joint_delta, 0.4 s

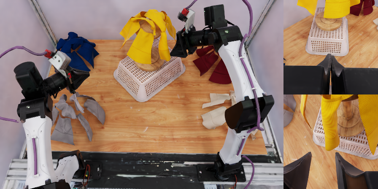R joints 14 108 121 -57 -42 -20, 420 -100 309, 37 77 -52, 83 -53 -20, 42. L joints 16 53 60 -23 60 14, 279 238 335, 70 -70 -14, -70 -71 0, 0. Camera -170 13 951, 51 3 -86, 2 -100 -2

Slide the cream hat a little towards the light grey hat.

R460317296560569525490
